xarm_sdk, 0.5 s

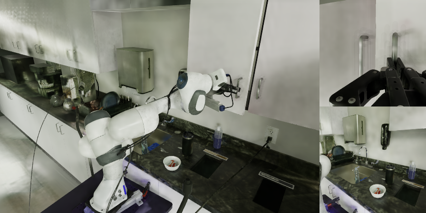R 391 -525 745, 86 -45 -25, 47 88 1, 9. Camera -609 -746 1048, 76 52 -38, 57 -82 0
arm.set_servo_cartesian([390.6, -524.5, 745.0, 178.6, 75.7, 150.9])
arm.set_gripper_position(85)

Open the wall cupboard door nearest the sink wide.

arm.set_servo_cartesian([275.5, -459.6, 745.5, 179.5, 71.4, 143.8])
arm.set_gripper_position(0)
